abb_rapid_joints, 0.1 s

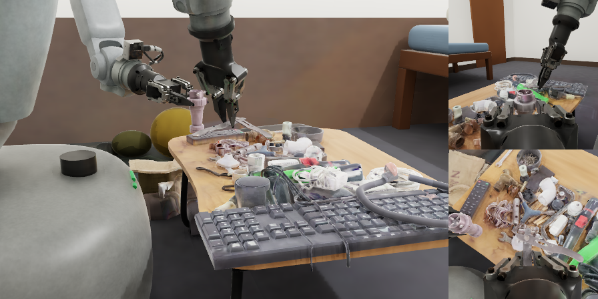R joints 36 52 -90 122 128 -25 41, 362 -6 100, 22 33 -92, 64 -76 -12, 16. L joints -2 -14 101 -110 -42 -46 -9, 327 128 111, 57 -81 -16, -82 -58 0, 38. Camera 182 -776 289, 21 93 -29, 98 -22 0
T_ROB_R: MoveAbsJ [36.5,51.6,-89.7,122.4,128.3,-25.2,41.4], vmax, fine, tool0;
T_ROB_R: g_MoveTo 15.8;
T_ROB_L: MoveAbsJ [-2.0,-13.8,100.8,-110.0,-41.7,-46.0,-9.1], vmax, fine, tool0;
T_ROB_L: g_MoveTo 37.9;

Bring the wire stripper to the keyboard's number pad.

T_ROB_R: MoveAbsJ [37.7,45.6,-92.4,125.3,124.3,-26.9,40.1], vmax, fine, tool0;
T_ROB_R: g_MoveTo 0.0;
T_ROB_L: MoveAbsJ [0.9,-14.0,98.1,-109.2,-41.5,-46.0,-8.7], vmax, fine, tool0;
T_ROB_L: g_MoveTo 26.8;
